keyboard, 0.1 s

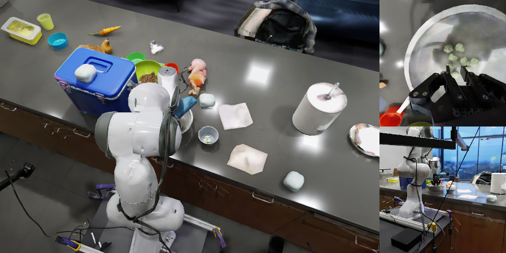R -90 1095 703, 0 100 -2, -67 -2 -75, 32. Camera 1141, 0 86 52, 100 0 0

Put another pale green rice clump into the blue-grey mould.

> f4
